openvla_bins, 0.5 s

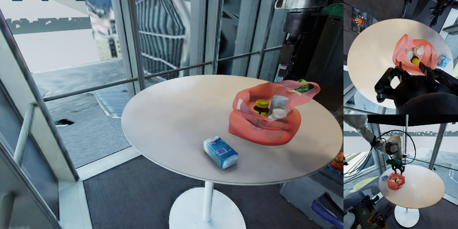R 359 -135 528, 6 85 52, -67 43 -61, 63. Camera 375, -5 -86 -51

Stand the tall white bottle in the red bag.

128 127 128 128 129 128 204
